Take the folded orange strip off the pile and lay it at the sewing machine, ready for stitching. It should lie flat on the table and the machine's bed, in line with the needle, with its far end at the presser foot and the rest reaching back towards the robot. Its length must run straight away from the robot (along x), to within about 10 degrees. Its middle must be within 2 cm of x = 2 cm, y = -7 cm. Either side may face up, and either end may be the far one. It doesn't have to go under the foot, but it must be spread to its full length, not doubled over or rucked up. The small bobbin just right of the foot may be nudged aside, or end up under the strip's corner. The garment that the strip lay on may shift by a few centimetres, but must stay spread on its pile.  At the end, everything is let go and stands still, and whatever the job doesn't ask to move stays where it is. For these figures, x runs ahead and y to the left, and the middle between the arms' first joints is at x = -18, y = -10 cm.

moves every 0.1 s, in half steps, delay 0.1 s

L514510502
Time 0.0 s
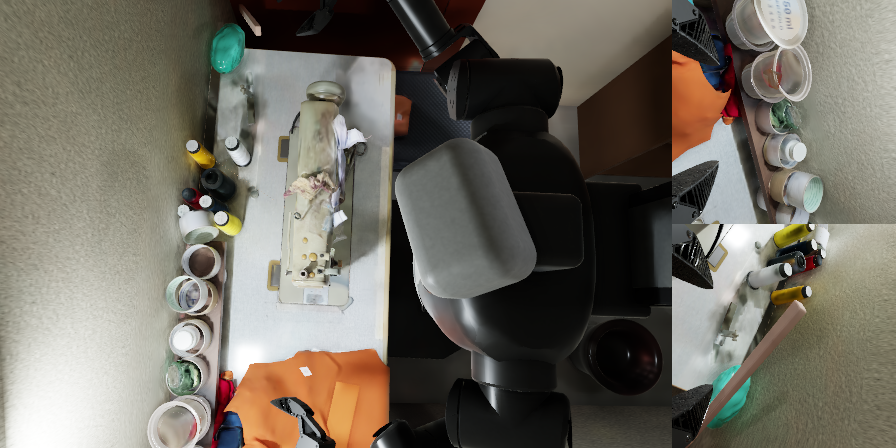C581 R467729399428556460453502588093e564711359 L458729181423558526532500595093e578719186

L527518504
L552536507502498502493
L566544509501496504493
L588562507502494502488e649412523
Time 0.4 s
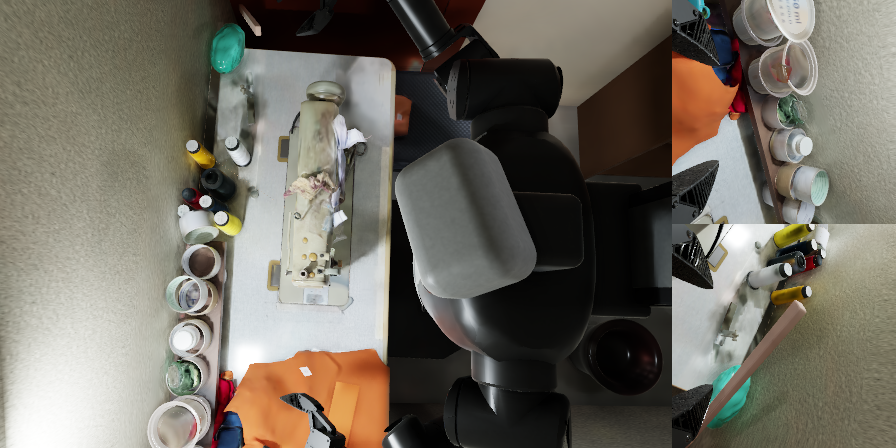C581 R467729399428556460453502588093e564711359 L466735183421555526532501595089e592712192

L600568508502496502491
L615584501500494498487
L619588509502494498491e607364488
L618588517504496497488e575382489
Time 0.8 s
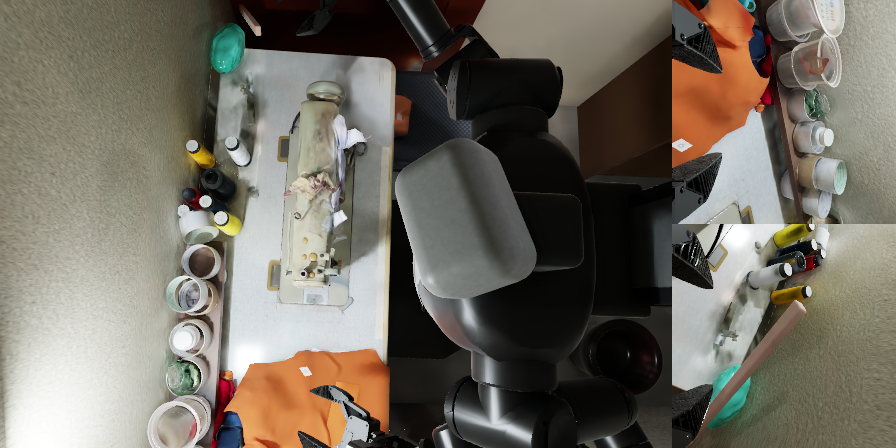C581 R467729399428556460453502588093e564711359 L481744185417551524529502596078e614695195

L614584518504498497491
L598574518504498497490
L585564514502496500493e517456493
L564546511502498500493e511468478
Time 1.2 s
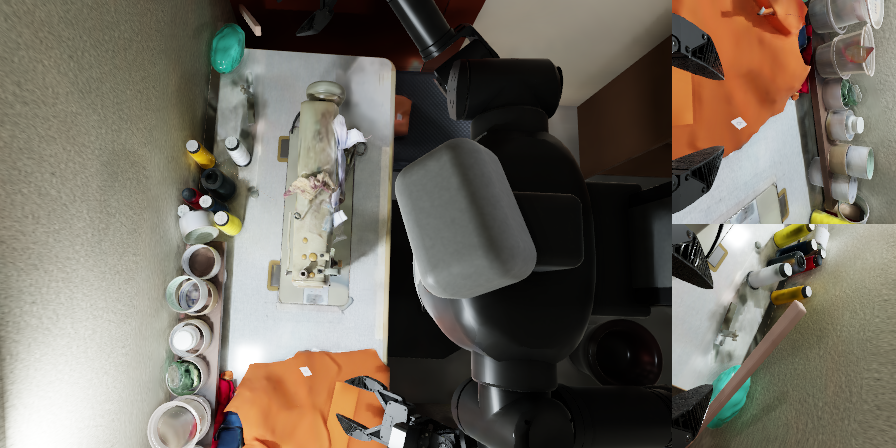C581 R467729399428556460453502588093e564711359 L500758187416550523527501596066e624679195

L552540511
L523518505
L508508503e501494490
Le500496488
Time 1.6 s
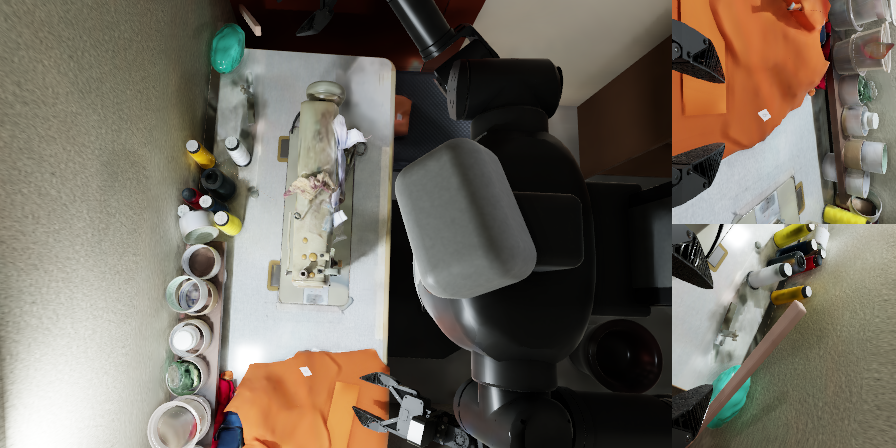C581 R467729399428556460453502588093e564711359 L508764189417550523526500596061e625675193

hold
hold
hold
hold
L492520499500498500487
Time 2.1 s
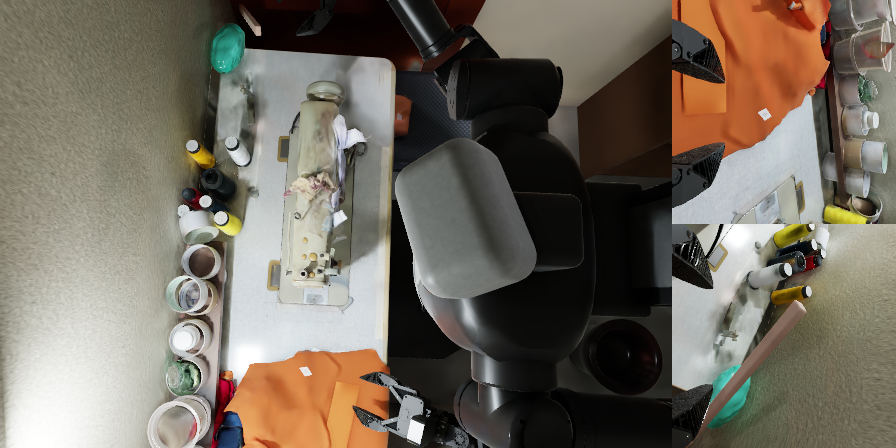C581 R467729399428556460453502588093e564711359 L508764189417550523527500596061e625675191

L486536500500496500487
L486530502500498500490e484518462
L488524502500498500484e484508448
L490524503500500500487
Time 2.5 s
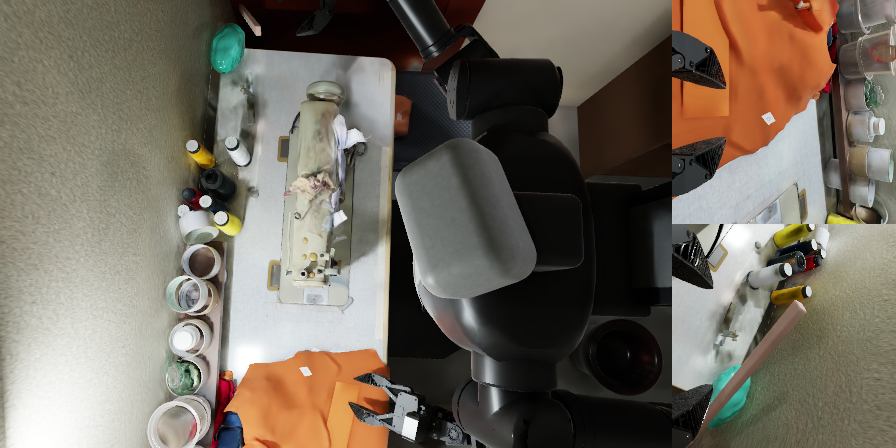C581 R467729399428556460453502588093e564711359 L506769188416550521524501597048e623678189

L492526503502498500490
L490520501e484508460
L494514499e482500446
L497514505
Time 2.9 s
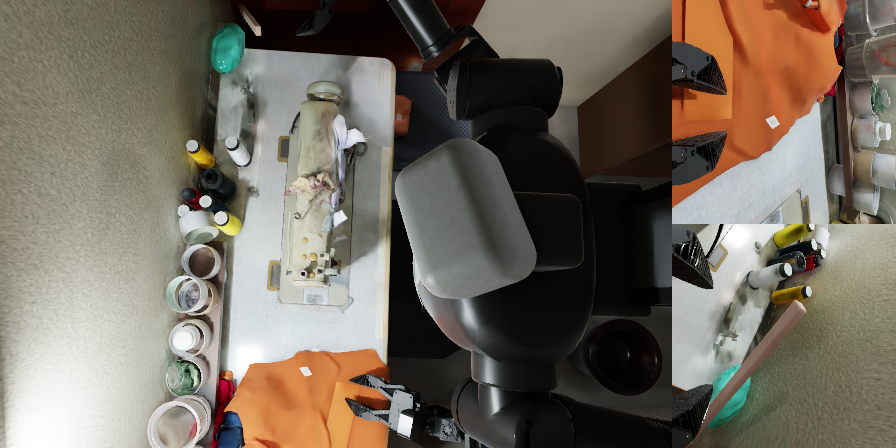C581 R467729399428556460453502588093e564711359 L504773188415549519522500597038e621680183

L499514504
L496512501e485502468
L496512501e482500462
L499510504
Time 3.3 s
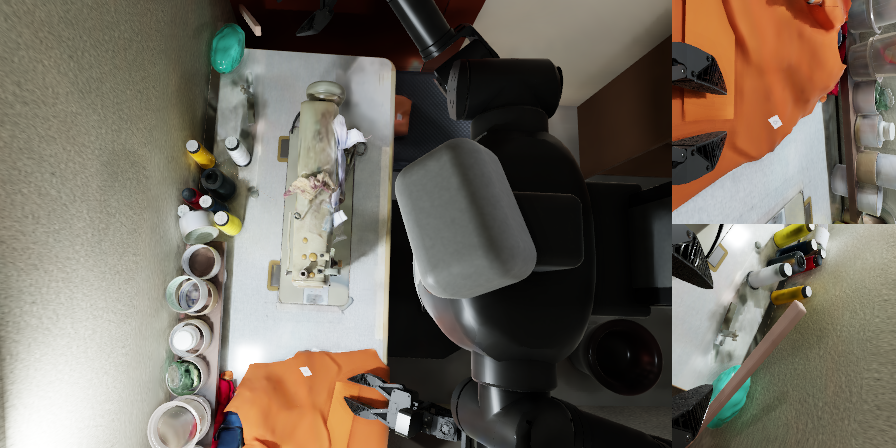C581 R467729399428556460453502588093e564711359 L503775188415550520523500597038e618681177

L500508502
L498504498
L500504500498500500463e494498485
L500502500500500500463e494498485
